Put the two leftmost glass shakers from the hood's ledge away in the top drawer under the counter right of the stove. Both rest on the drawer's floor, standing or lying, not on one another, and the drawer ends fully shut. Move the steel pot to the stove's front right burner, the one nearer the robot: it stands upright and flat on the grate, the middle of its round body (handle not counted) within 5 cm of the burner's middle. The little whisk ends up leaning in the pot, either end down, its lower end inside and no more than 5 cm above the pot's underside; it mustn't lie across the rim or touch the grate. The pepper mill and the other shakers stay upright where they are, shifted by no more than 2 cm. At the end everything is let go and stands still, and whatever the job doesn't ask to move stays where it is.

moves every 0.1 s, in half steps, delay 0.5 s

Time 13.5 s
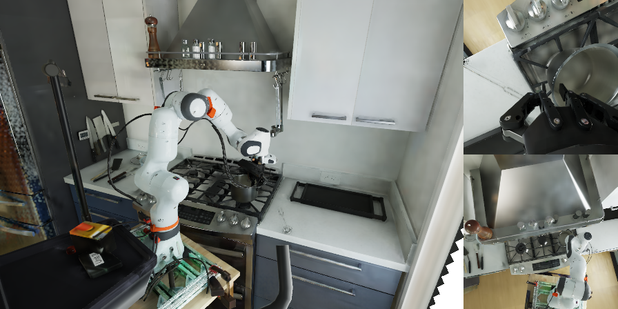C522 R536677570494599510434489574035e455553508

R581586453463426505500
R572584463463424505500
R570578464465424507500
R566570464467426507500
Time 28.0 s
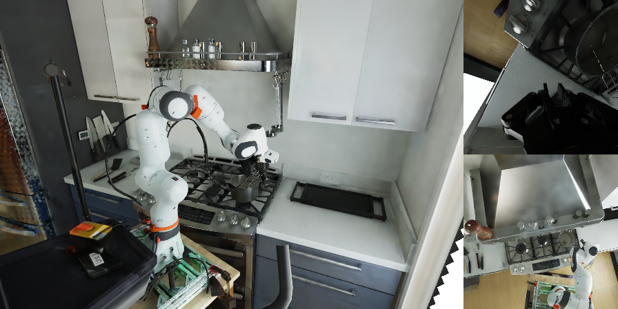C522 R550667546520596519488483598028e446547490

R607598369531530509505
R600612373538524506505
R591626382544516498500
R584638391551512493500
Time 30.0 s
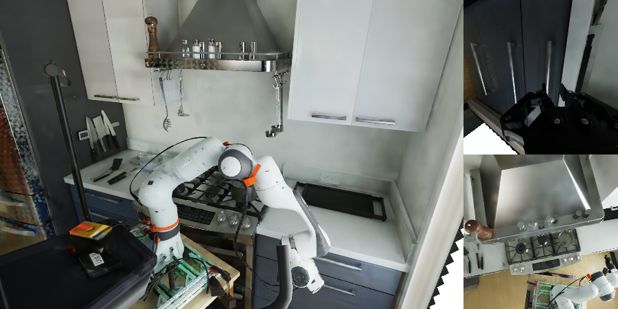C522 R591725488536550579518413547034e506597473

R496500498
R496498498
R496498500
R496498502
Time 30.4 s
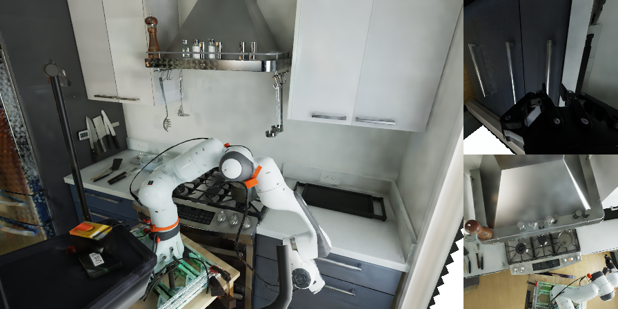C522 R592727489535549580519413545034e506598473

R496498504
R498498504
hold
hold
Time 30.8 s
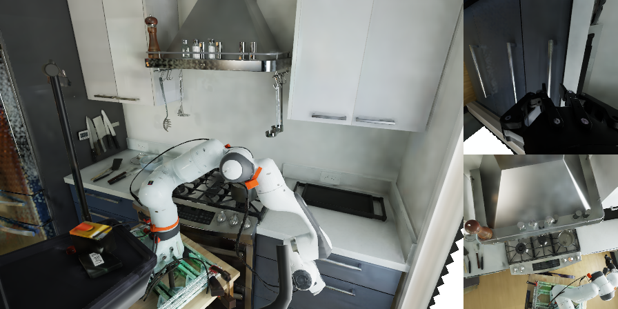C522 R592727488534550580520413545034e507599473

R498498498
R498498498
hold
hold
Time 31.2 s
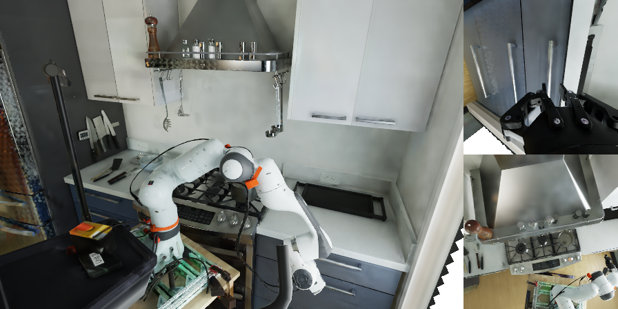C522 R591727489533550580520413546034e507599474

hold
R506510521
R514524542
R524538563
R535554576
R540558566
R541556552498506498500
R536542527498506498500
R531530507498508498500
R528522497498508498466
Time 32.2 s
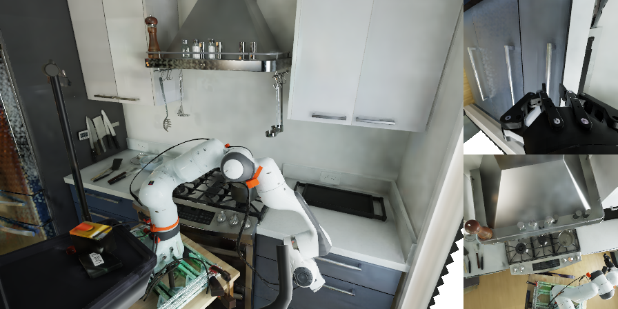C522 R592729496531550581519413546034e507601476

R527516494498508498466
R525516494498508498469
R522516496500508498479
R524508500500506496487
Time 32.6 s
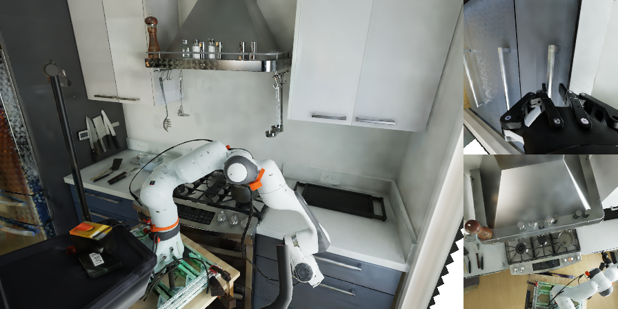C522 R593733503530550581519413546034e509604479

R524508500500506496487
R524508500500506496487
R524508500500506496490
R524508500500506496490
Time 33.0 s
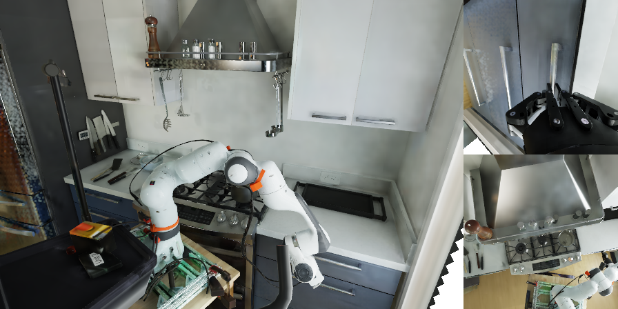C522 R594734502531551580520414547013e509605479

R524508500500506496490
R524508500500506496490
R513508471500506496490
R501508444500506496490
R483508402500506496490
R467508362500506496490
R450508327500506496490
R440508304498506498490
R437508295496506498490
R438508301494506497490
R443508312494506497490
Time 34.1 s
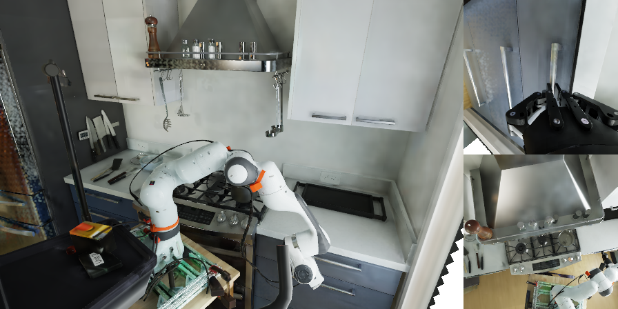C522 R593734499531550581520413546013e509605476

R448508322494506497490
R458508345496506498490
R465508362
R483508404
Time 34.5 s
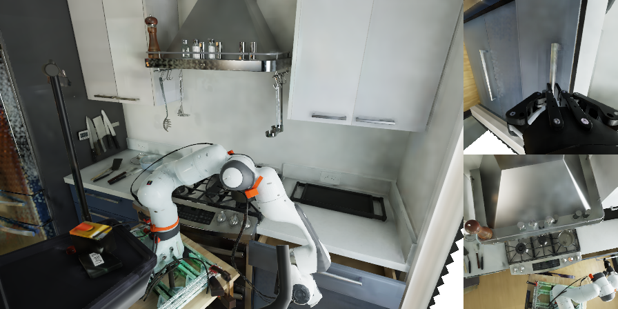C522 R583734476531549582520413545013e507605466

R498508440
R509508467
R518508484
R519508488
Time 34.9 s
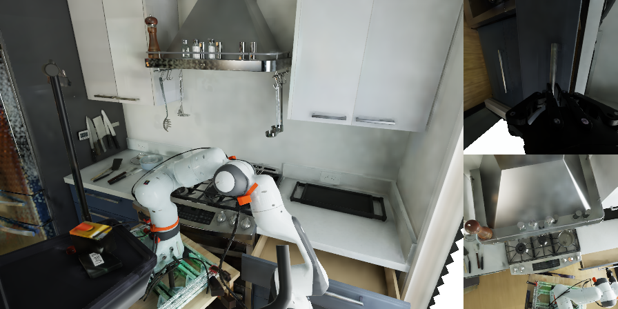C522 R574734455533550580521413545013e505606457

R519508488
R519508488
R519508488
R519508488
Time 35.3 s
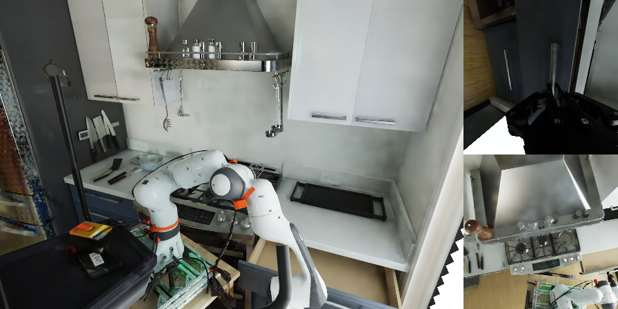C522 R571734449533550580521413545013e503607453

R519508488
R519508488
R519508488
R519508488
R519508488498500498524
R519508488498500498524
R519508488498500498524
R511508491498500498515
R503508494500500500506
R496506496
R496502498
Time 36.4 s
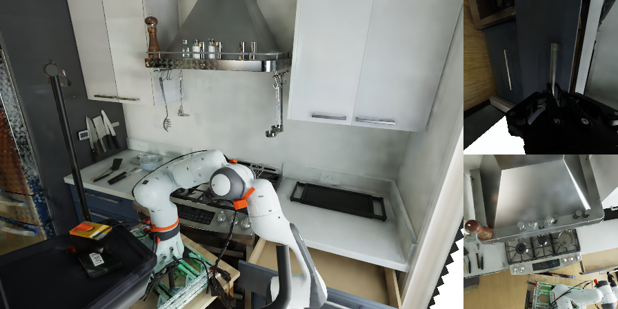C522 R572734448533550580520413546022e503607453

R496498498
R498494500
R500494502
R500494504
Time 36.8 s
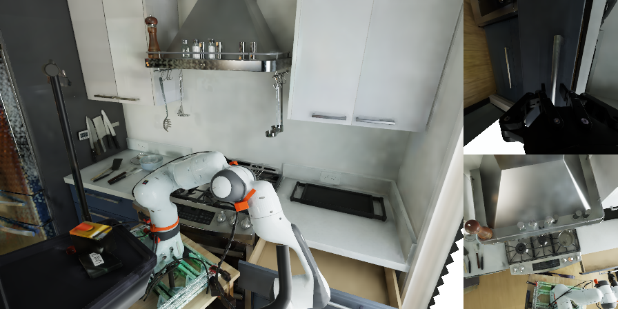C522 R574736447533551580520414547037e504609453

R500494504
R490480483
R480466460
R473424467492498495500
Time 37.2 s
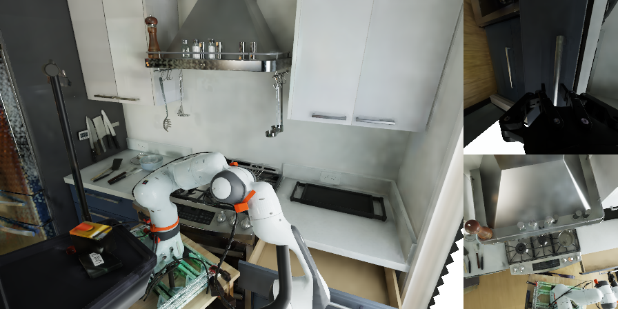C522 R574736446533551580520414546037e503609452

R465384485485496491500
R463346533475492486507
R459324576465488485507
R454318608457488484510
R446318626453486484500
R434320630453488484507
R424324625456490482500
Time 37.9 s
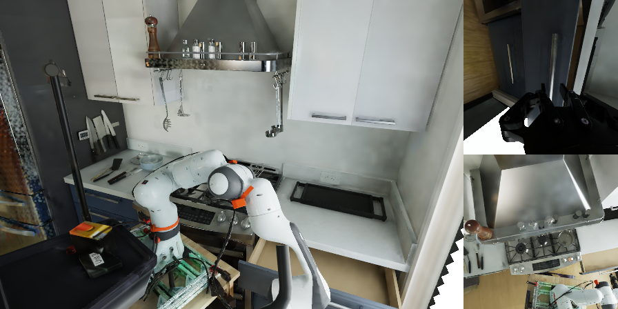C522 R573726440537552577517415550039e501599455

R415326619457492482505
R411328616459492482500
R407330614461494482505
R405332614463496483500
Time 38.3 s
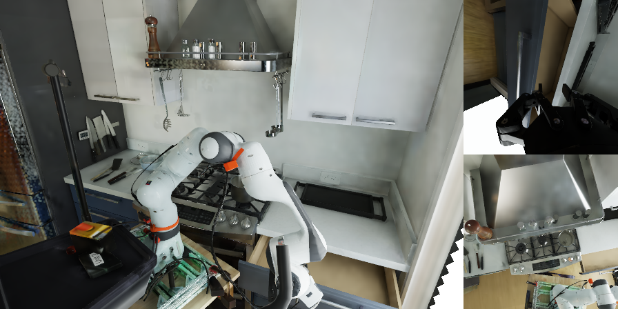C522 R574701453538564567508426567049e489574469

R403334613466498481500
R401336613466498481500
R395340611468500479500
R394344607468502479500
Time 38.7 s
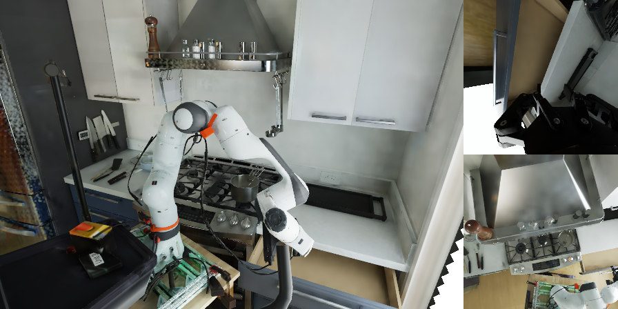C522 R569676468543573553500441581054e463554479

R388352600470504479500
R383360590470506479500
R382366581472508479500
R380372575472508479500
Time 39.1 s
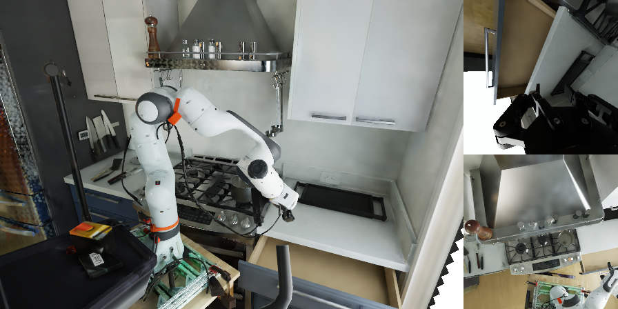C522 R561652485548578540497456590058e431546480

R376376575474506481500
R377380571476504482500
R377382567478504482500
R379384565478504482500
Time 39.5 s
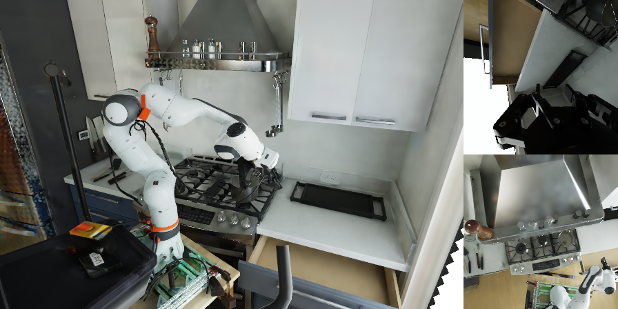C522 R550628502557577530495467594058e401552484

R381384565480502482500
R383380569480500482500
R385380572482498482500
R384380578484496482500
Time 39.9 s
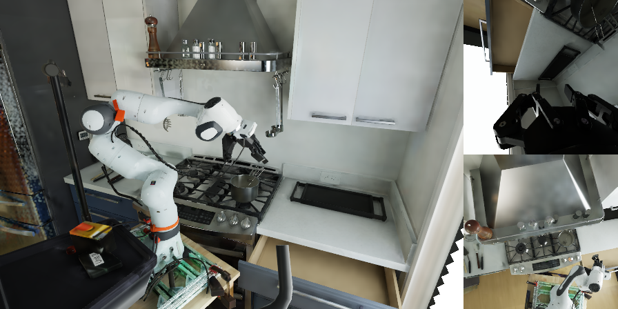C522 R535607518565573523494475597058e377567491

R382384579486494483500
R382384581488492483500
R382386581488492483500
R382388579490490483500
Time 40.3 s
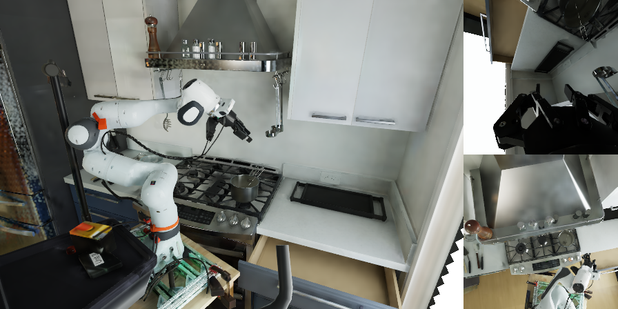C522 R518588530572567518491483598058e362583492

R382388579490490483500
R382390579492488483500
R382390579492486483500
R382390581494486483500
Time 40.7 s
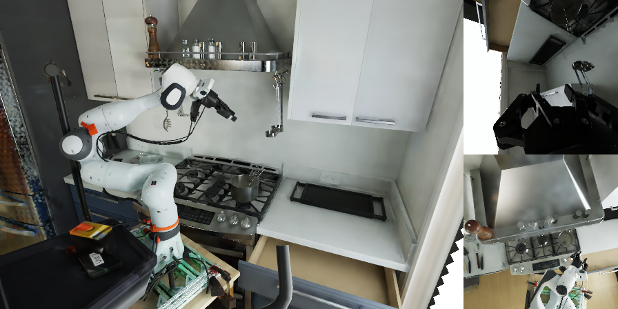C522 R501569544578559519486487598058e357592491

R380390579494484483500
R380390581494482483500
R382392583496480484500
R384392586495480486500
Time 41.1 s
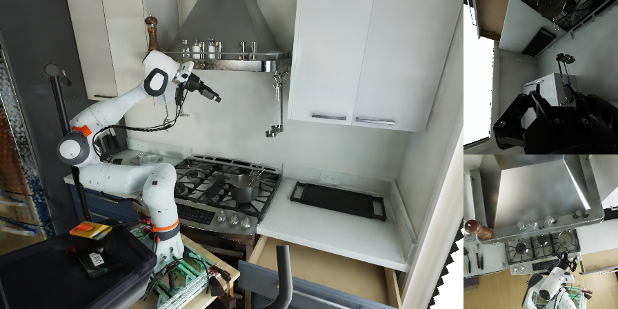C522 R484551558583551525477490597058e355596489

R384392586495478486500
R383390588497476486500
R383388588497476486500
R383388588497474486500
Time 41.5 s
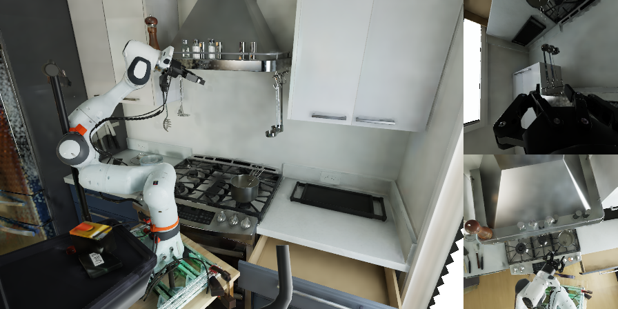C522 R464533571585540533467492594058e355595487

R387390592497476486500
R392392598497476486500
R423410613497480490500
R452424628497484490500
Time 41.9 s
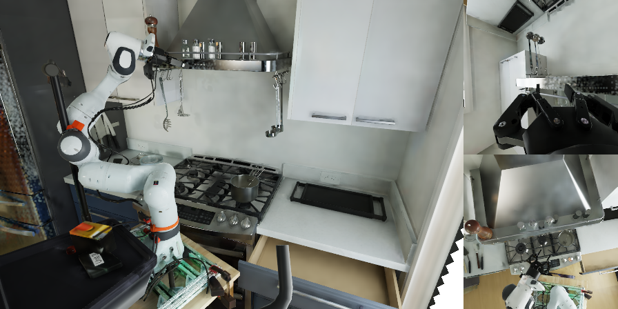C522 R445517584585530544455495589058e357591487

R494448624497490494500
R523464617497496494500
R529472579
R522474544
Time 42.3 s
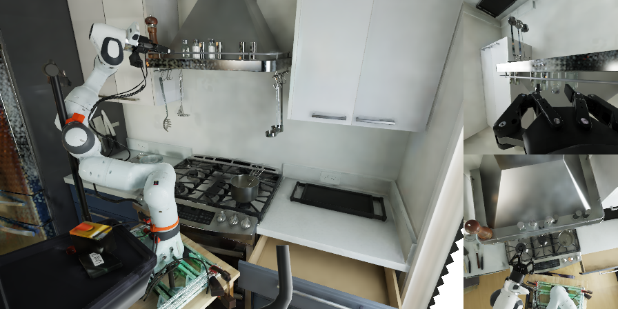C522 R426503597580522556443497582058e361585490

R510476519
R501480506
R502484504
R506488505
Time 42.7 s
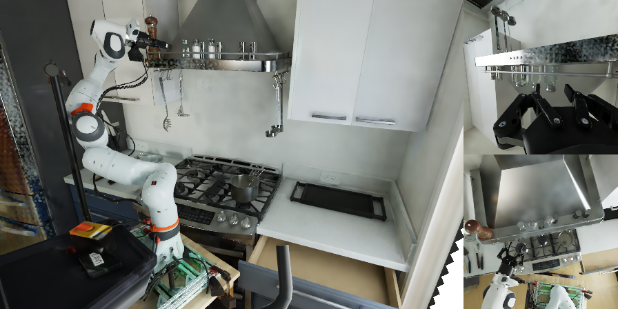C522 R425500614578522559440499580058e366578497

R506492505
R506494505
R504496504
hold
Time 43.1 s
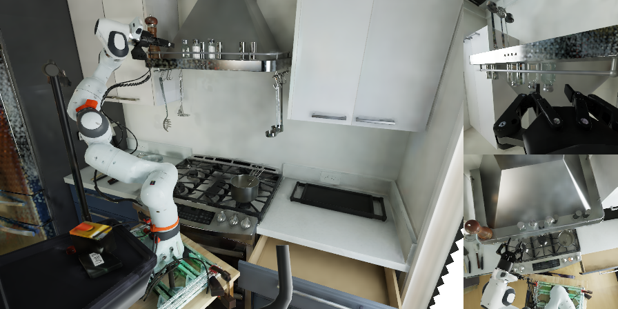C522 R425498616578521559440499580058e368576500

hold
hold
hold
hold
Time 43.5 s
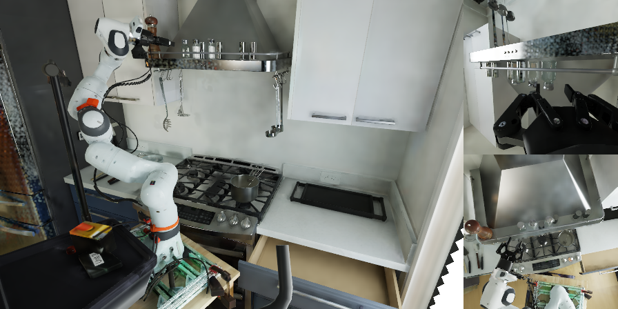C522 R426497616578521559440500580058e369575500

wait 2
R517508510
R534514523
R556520541
R577522553
R579518554
R574514549
R557508537
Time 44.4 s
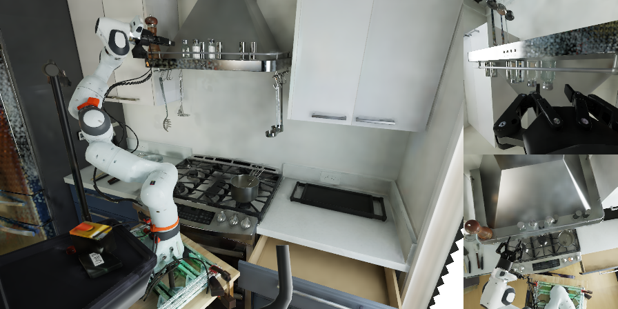C522 R427497617578521559439501579058e370575501

R542504528
R526502519
R517500514
R511500509
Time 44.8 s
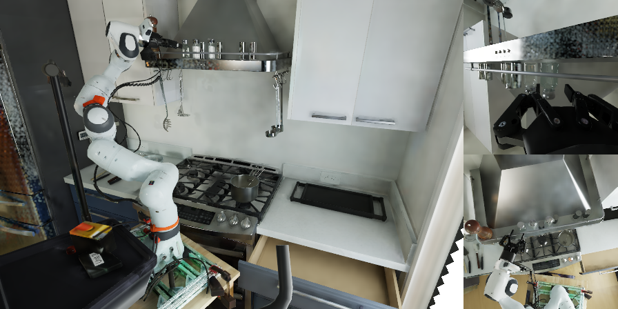C522 R437500625578521559440501580058e372573504

R507498507
R508498505
R506498505
R506498505
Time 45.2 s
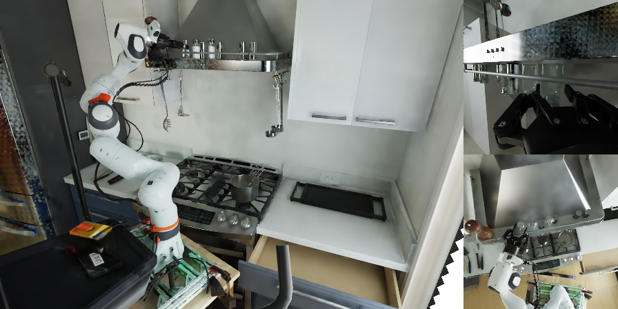C522 R442501629578521559440500580058e374572507

R506498503
R506498503
R504498502
R502498502500500500460
R500498502500500500460
R498498500500500500460
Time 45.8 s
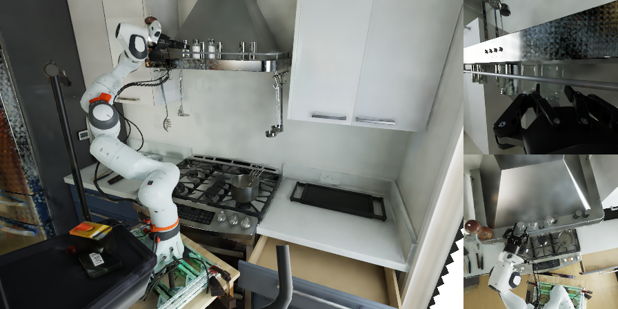C522 R443501629578521559440500580058e375572507

R498500500500500500460
R498500498500500500460
R500500498500500502460
hold
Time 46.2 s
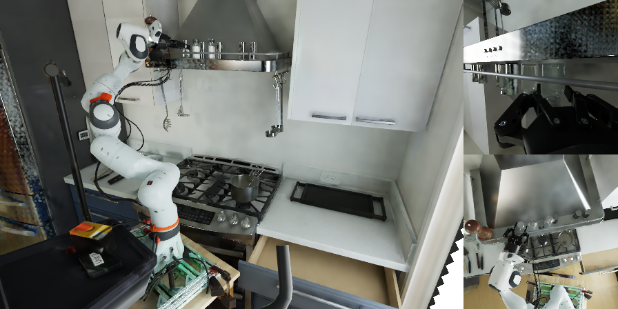C522 R443500629578520559440501580050e375572508

hold
hold
hold
R498478500
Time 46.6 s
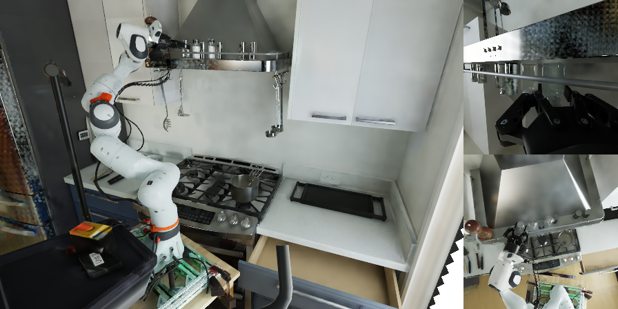C522 R443500630578521559440500580050e376571508

R498454502
R498434502
R500422504
R502440504
R502462504
R500482502
R496496502
R496504502
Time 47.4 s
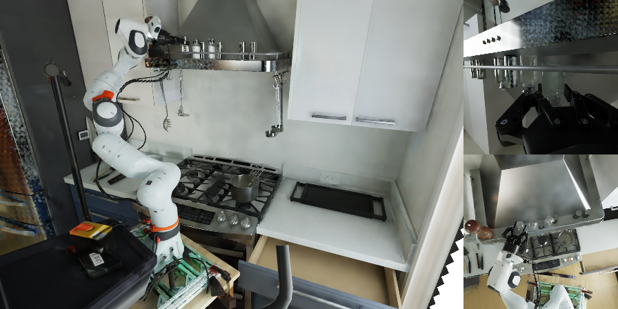C522 R443493630578520559440500580050e379569510

R496506502
R498506502
R502502500
hold
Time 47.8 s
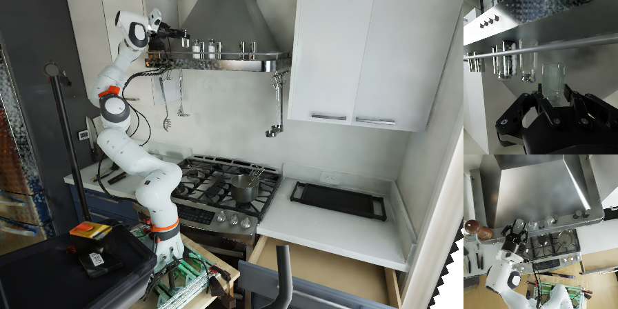C522 R443488630577520560439500579050e384566513

hold
hold
hold
hold
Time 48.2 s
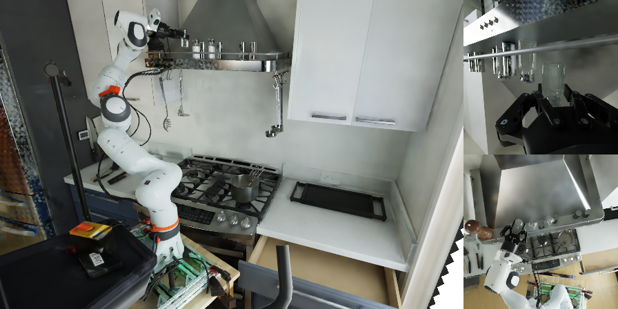C522 R443488630578521559440500580050e385566513

hold
R488500473
R479498446
R463494400
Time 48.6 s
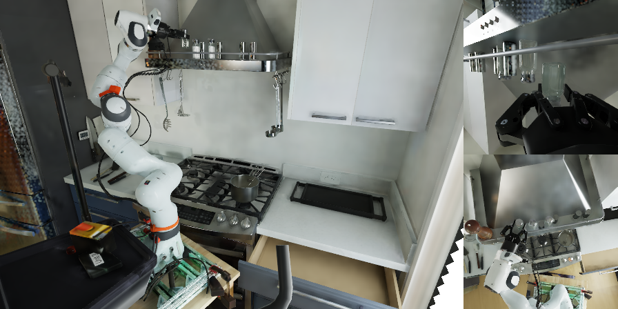C522 R443488630578521559440500580050e384565512

R453496361
R452506327
R458514309496504500490
R511544318493514505490
R564568333491524511490
R609598362488532517490
R634614380488534519490
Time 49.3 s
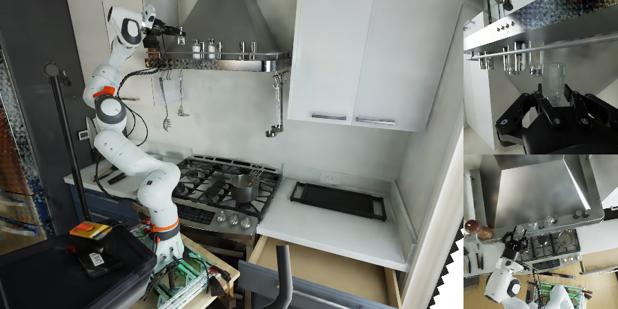C522 R437484616578521559440499580050e380566503

R635628392490534519490
R626636393492532519490
R617642392496530520490
R611646390498530522490
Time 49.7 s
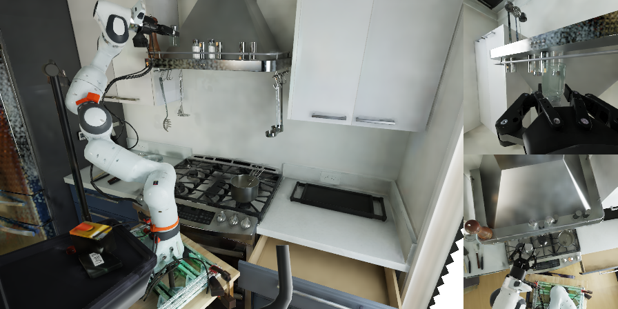C522 R440489593581528552447498585050e373569491

R607648391500530522490
R604650393500528522490
R604650395502526522490
R604650395502526522490
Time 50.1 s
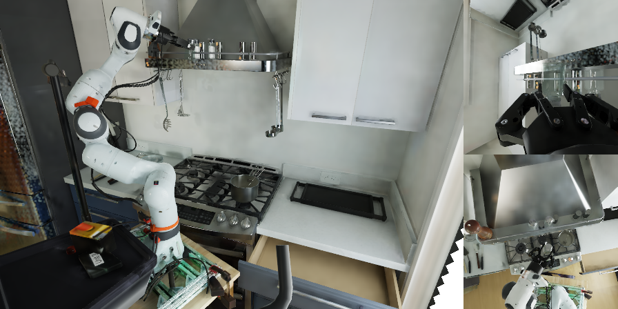C522 R461506581585540535462499593050e370572489

R604648397502524520490
R606646401504524520490
R605646405504522518490
R607644406504522518490
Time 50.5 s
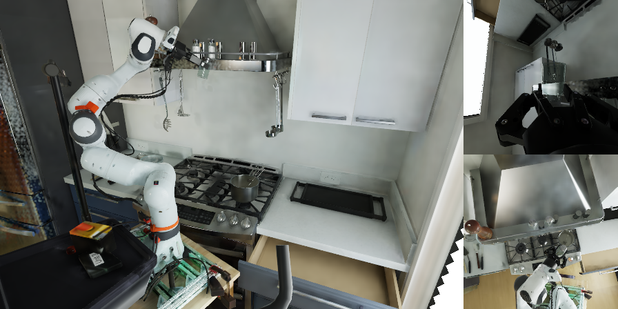C522 R478527568583551521478497597050e367575488

R607646408504520520490
R609646410506520521490
R609648414506518523490
R608650416506518523490
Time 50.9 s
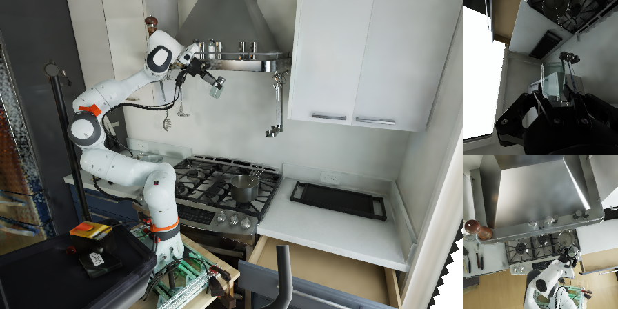C522 R493548555577563509492496600050e367576488

R606652418506516525490
R606652420506516525490
R604654421508514525490
R602654423508514525490
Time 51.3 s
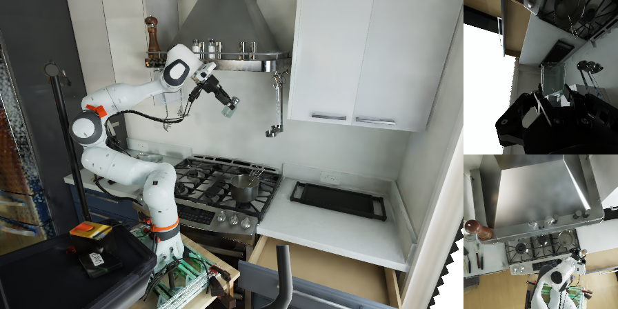C522 R508568543569572500504496600050e369573489

R600656423508514527490
R597658425508512527490
R597660427510512527490
R597662429509510529490
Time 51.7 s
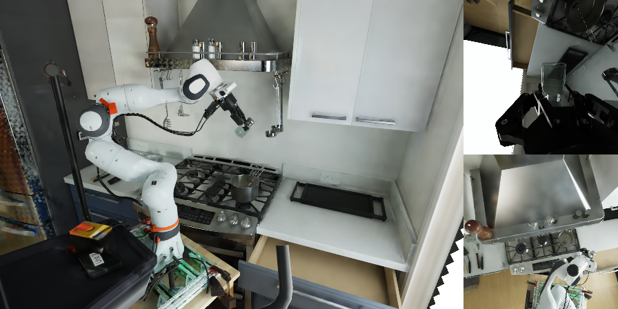C522 R524589531558581494514497599050e378565492

R595664429509510529490
R593664430509508529490
R595660433509508529490
R595660435511506529490
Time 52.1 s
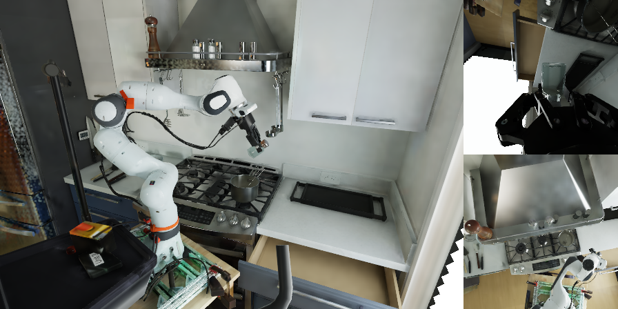C522 R538611520545589492522498597050e393556495

R594660437511504531490
R594662437511504531490
R596664437513502531490
R596666439513502531490
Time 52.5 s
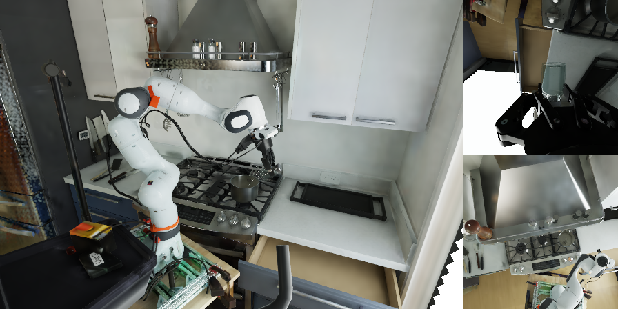C522 R551634508530595492530499595050e416548494

R594666439513502531490
R592668438513502531490
R586668442511502533490
R579668445511500533490
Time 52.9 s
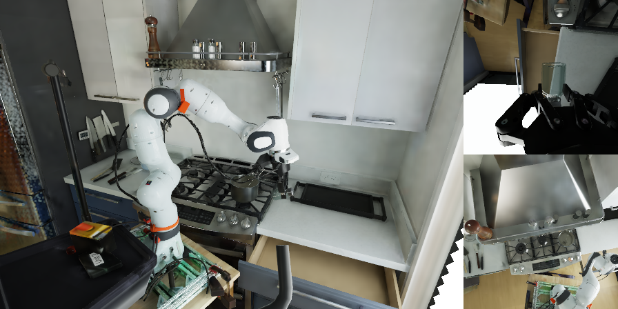C522 R563656498513599496534499594050e444548489

R571674454509500529490
R564678462510498527490
R549684472506498521490
R540688482506498517490
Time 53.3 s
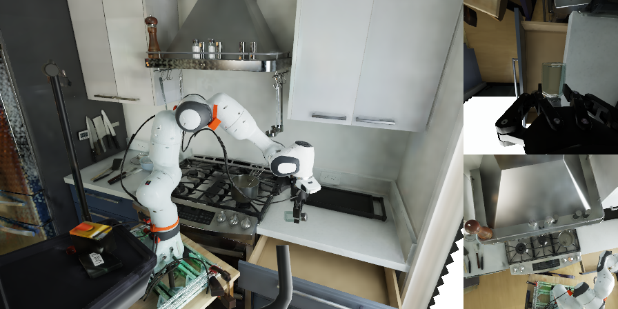C522 R576680487499600502538498592050e472558482

R525688494503496512490
R516688501501496508490
R511676507500494504490
R513662509498494500490
